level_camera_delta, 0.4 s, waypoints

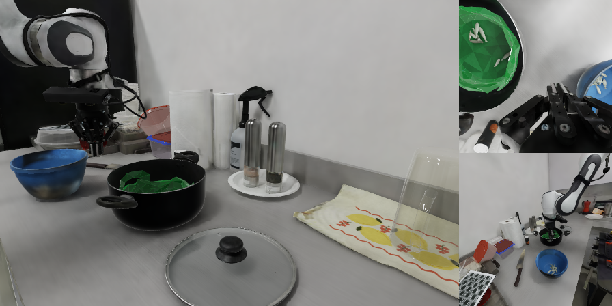R -353 224 731, -2 100 -2, -100 -2 2, 9. Camera 368, 1 29 96, 100 -2 0

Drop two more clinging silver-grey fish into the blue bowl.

R428494516502516498491
